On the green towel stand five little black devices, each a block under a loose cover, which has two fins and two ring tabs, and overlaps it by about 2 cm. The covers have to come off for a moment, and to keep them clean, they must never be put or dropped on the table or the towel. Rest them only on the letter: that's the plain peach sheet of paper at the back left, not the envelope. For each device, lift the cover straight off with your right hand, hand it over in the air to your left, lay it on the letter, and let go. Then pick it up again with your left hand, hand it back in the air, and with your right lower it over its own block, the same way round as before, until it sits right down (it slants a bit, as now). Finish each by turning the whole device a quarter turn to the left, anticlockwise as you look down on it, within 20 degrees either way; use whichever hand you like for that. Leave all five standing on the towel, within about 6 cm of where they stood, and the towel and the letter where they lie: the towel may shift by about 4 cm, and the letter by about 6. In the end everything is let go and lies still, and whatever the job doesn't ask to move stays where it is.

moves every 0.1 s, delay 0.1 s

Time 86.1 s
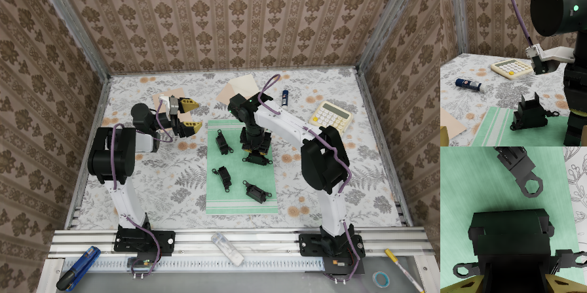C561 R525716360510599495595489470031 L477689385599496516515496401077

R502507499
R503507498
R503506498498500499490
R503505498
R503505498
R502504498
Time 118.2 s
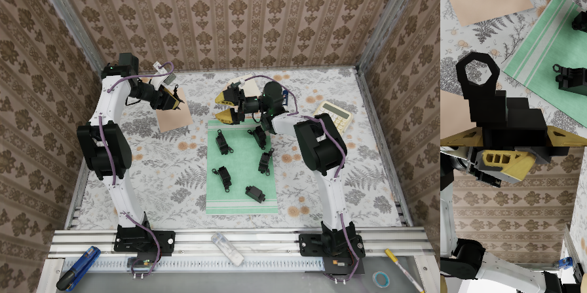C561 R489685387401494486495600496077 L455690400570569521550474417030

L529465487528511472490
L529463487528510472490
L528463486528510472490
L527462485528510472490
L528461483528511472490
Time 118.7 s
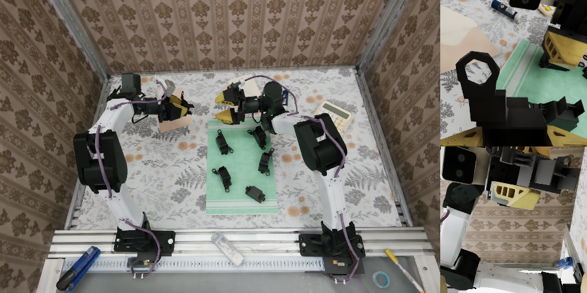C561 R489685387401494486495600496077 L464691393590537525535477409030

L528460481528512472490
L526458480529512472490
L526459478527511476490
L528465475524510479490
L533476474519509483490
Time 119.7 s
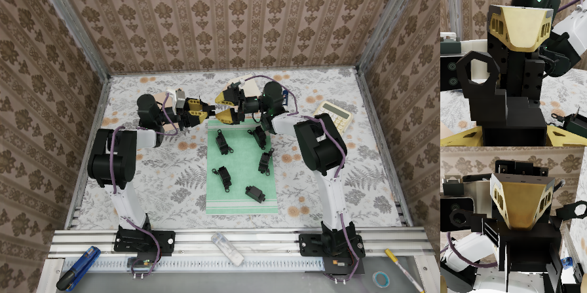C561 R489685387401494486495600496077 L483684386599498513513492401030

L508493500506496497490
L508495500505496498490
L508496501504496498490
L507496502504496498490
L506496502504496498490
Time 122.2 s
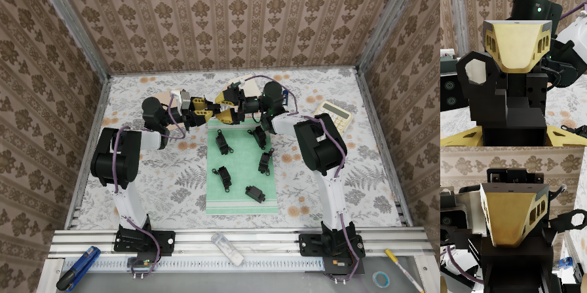C561 R489685387401494486495600496078 L487683386598494517517497401030

hold
hold
R500500500500500500460
R500500500500500500460
R500500500500500500460
R500500500500500500461
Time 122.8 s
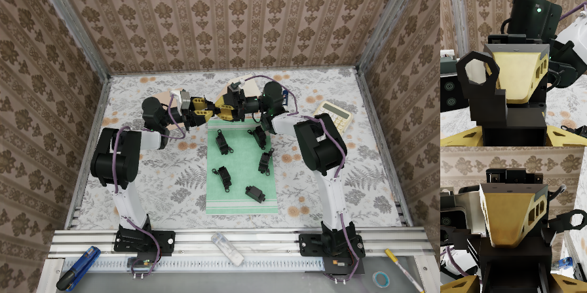C561 R489685387401494486495600496035 L487683386598494517517498401030

R500500500500500500469
R500500500500500500470
R500500500500500500470
L500502500499501500540
L500502500499501500540
L500501500499500500540
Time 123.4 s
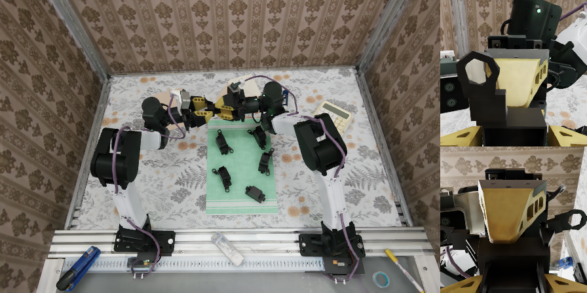C561 R489686387401494486495600496031 L487683386598494517517497401052

L500501500500500500511
L500501500500500500505
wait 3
L493501500
L486500500
R500500497500501498490 L472499501501498500500
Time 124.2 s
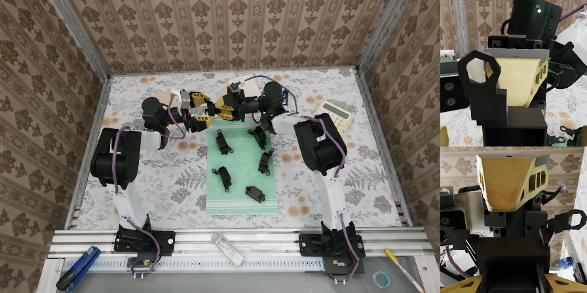C561 R489686387401494486495600496031 L487683386598494517516496401077

R499500494499502496490 L460499501501497500500
R503502488497505489490 L458497502502496500500
R509500481496509483490 L464495501503497500500
R515494469497511478490 L480494498504499500500
R519493461498512476490 L490495496504500501500
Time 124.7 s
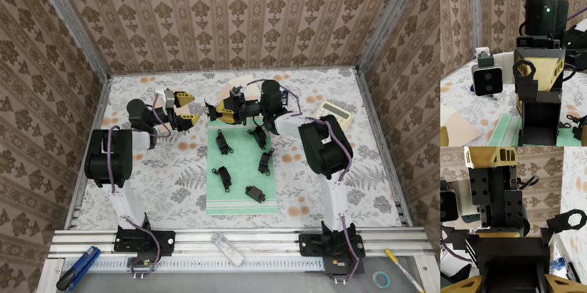C561 R490689385400504491505599491031 L474683389597495523522494403077

R521505454496512475490 L496497495503501501500
R523518451493511474490 L496497496503500501500
R519522461492508478490 L496497497
R520520461493508478490 L496497498
R522517458494509478490 L497498499
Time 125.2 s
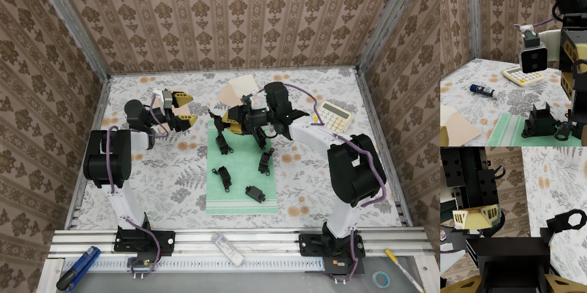C561 R496687373404528504527595487031 L473683388597495522522494403077

R520512460495507482490 L498499499
R521508459496508482490 L499501500
R524510459496509481490
R522512462495508483490
R523512460495508482490
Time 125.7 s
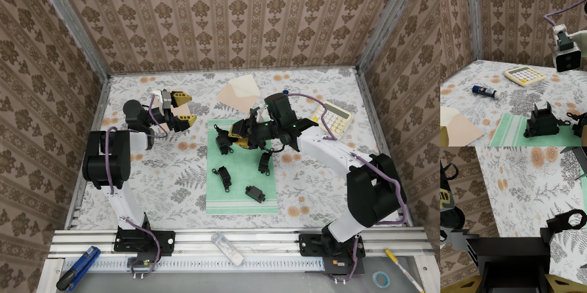C561 R503691360415551513548585478031 L472682387597495522522497402077

R525513459494509480490
R524514462494508482490
R526513460493510481490
R529515458493512480490
R527515462493511483490
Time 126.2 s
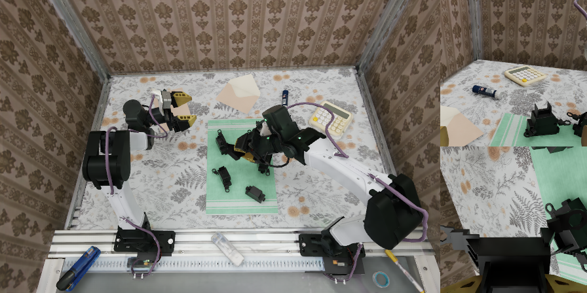C561 R508694348429568518563573472031 L472682388597495522522497402077

R526513467493510484490
R525513473494510485490
R524514473494510485490
R523511472494510485490
R523510474495510485490
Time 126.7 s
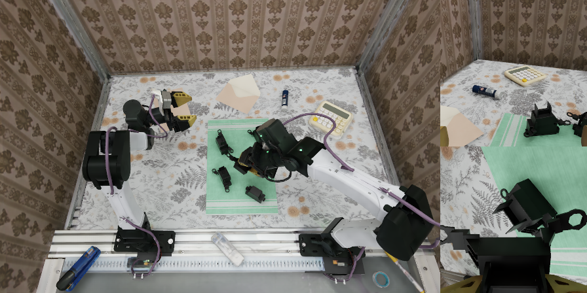C561 R513697338442579519571560464031 L472682388597495522522497402077

R523511476494510484490
R522509478495510484490
R521507481495510485490
R520510483495510483490
R519514484494510482490
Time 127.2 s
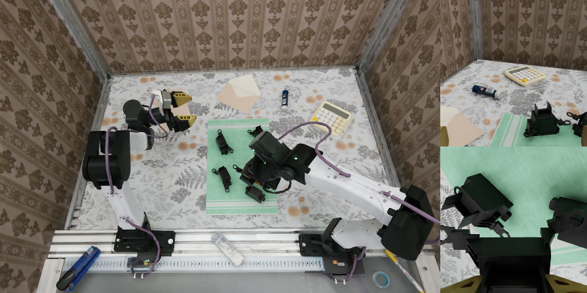C561 R517702330461590518578543455031 L472682388597495522522497402077

R518516486494509483490
R517515488494508485490
R515510492495507488490
R513508493496506490490
R512506493497504491490
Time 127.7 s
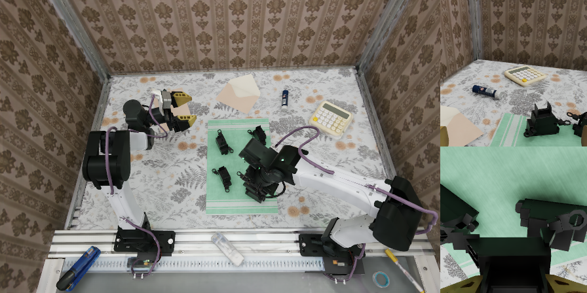C561 R520708327476596515581528448031 L472682388597495522522497402077

R511506493497503492490
R511506494497503492490
R510505494497503493490
R510503494497502494490
R510501494497502495490
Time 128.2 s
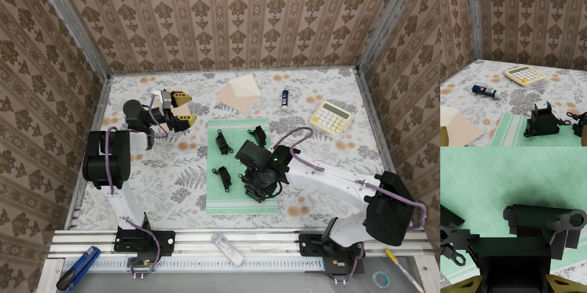C561 R520711327482598513581522446031 L472682388597495522522497402077

R510500494498502495490
R510499494498502495490
R510498494498502496490
R510498494498502496490
R510498494498502496490
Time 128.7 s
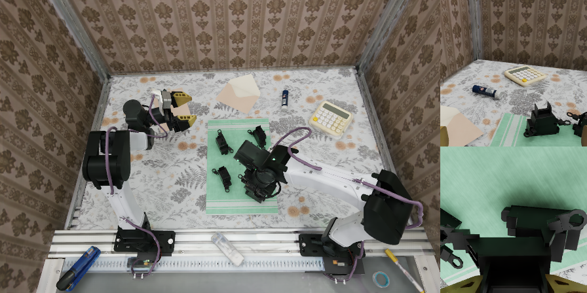C561 R520712327483598512582521446031 L472682388597495522522497402077

R509498494499502496490
R506498496
R504498497
R502497499
R501498500
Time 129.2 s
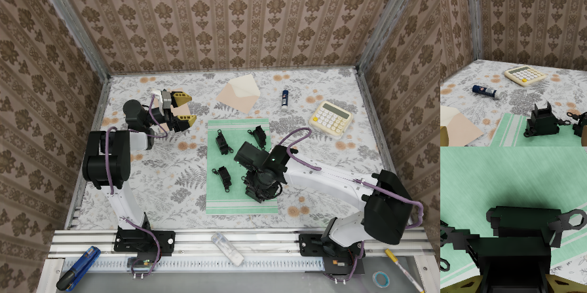C561 R522712325488599511581516444031 L472682388597495522522497402077

R499497500
R499498500
R499498500
R499498501
R499498501
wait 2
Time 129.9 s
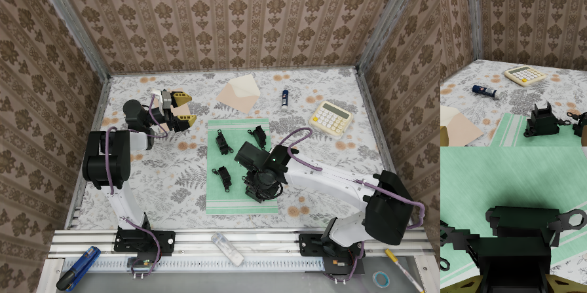C561 R523711325488599511581516444031 L472682388597495522522497402077

hold
R500503500499500499490
R501506500498500498490
R501510499497500496490
R501514499496500495490
R502517499496500494490
R503519498495500493490
R502516498496500494490
R503516498496500494490
R503517498496500494490
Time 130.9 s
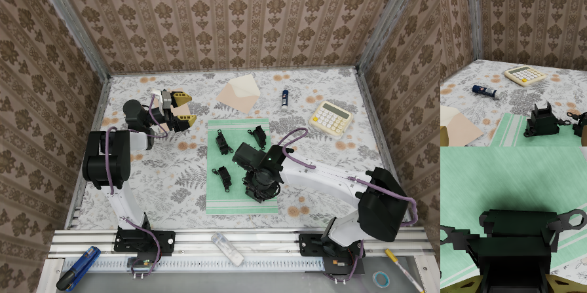C561 R523714325491599509582512444031 L472682388597495522522497402077

R503517498496500494490
R503517498495500494490
R503517498496500494490
R503514498496500495490
R503512498497500496490
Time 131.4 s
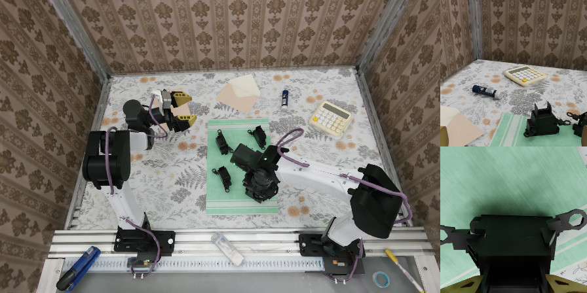C561 R523717325495600506582508443031 L472682388597495522522497402077

R502510499497500496490
R502510499497500496490
R502510499497500496490
R503509498497500496490
R503507498498500497490
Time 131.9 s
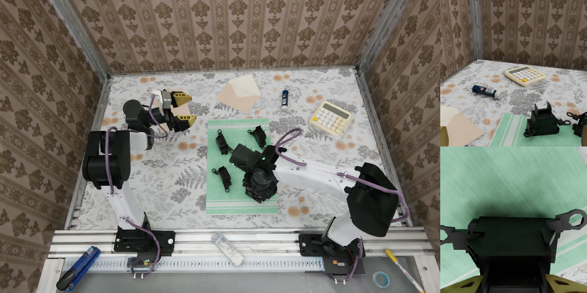C561 R523718325496600505582506443031 L472682388597495522522497402077

R503504498
R502503499
R502503499
R502503499
R502502499
R502502499
R502502499
R502502499
R502502499
R503503499499496499490
R503504500499492500490
R503504500499484500490
R502504499499477500490
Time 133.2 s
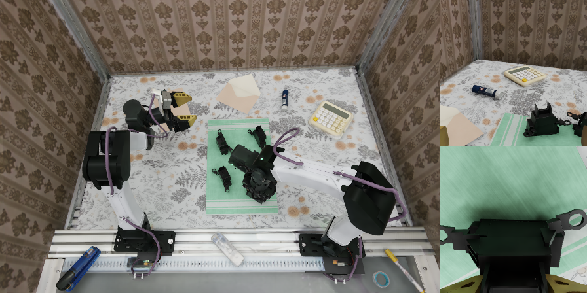C561 R523719325497600505584505446031 L472682388597495522522497402077

R502504499499473501490
R501504498499470501490
R501504497498469502490
R501504497498468502490
R501504496497467503490
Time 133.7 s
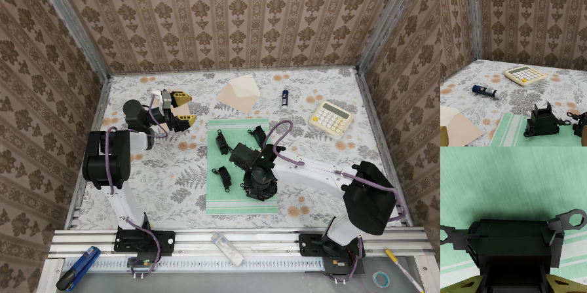C561 R523719326497600504596504474031 L472682388597495522522497402077

R500503496497467503490
R500503496498467503490
R500503495498467503490
R500503496498467504490
R500503496497468504490
